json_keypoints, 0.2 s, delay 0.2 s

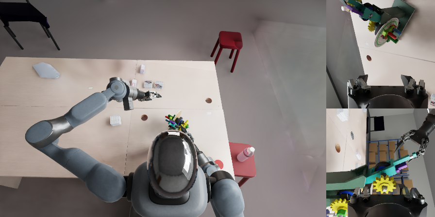R 357 -78 242, 89 46 -6, 9 -5 99, 52. L 521 71 317, 36 -61 -71, 13 78 -61, 75. Camera -116 27 1247, 52 0 -85, 2 -100 1
{"right": {"points": [250.8, -133.6, 248.9, 353.8, -76.7, 206.2, 360.3, -80.0, 277.4]}, "left": {"points": [478.4, 143.9, 401.6, 527.2, 108.1, 287.4, 515.2, 33.4, 345.7]}}

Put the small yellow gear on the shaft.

{"right": {"points": [256.5, -128.4, 244.4, 360.5, -69.9, 225.2, 362.7, -71.7, 255.2]}, "left": {"points": [478.4, 143.8, 401.6, 527.2, 108.3, 287.4, 515.1, 33.1, 346.0]}}
